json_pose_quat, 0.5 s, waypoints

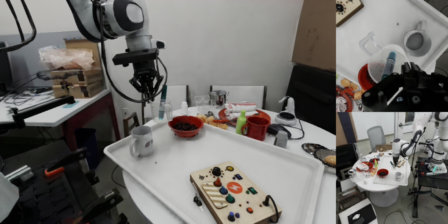R 475 124 219, 3 -8 -100, -60 80 -8, 4. Camera 136 -378 417, 59 71 -39, 75 -66 -6
{"arm": {"position": [0.475, 0.124, 0.219], "rotation": [0.003, -0.314, 0.948, -0.043], "gripper": 0.004}}

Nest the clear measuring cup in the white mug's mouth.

{"arm": {"position": [0.413, 0.168, 0.227], "rotation": [0.014, -0.266, 0.963, -0.046], "gripper": 0.000}}
